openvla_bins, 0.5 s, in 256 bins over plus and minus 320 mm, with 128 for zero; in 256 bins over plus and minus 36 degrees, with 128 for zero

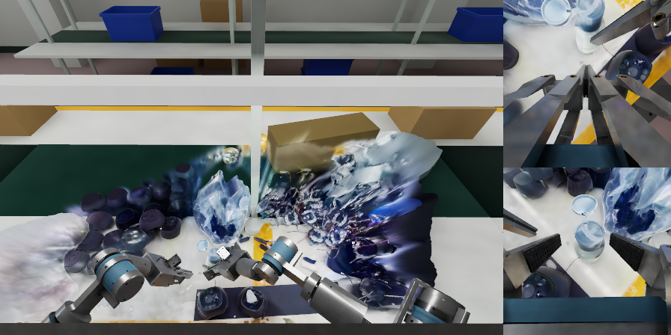R -134 328 867, -48 22 85, 69 -51 52, 83. L -215 365 815, 27 46 85, 70 51 -50, 0. Base. Camera 933, 0 -71 -70

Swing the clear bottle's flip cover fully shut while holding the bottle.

127 134 135 133 105 114 229 130 124 137 156 143 105 0 128 128 128
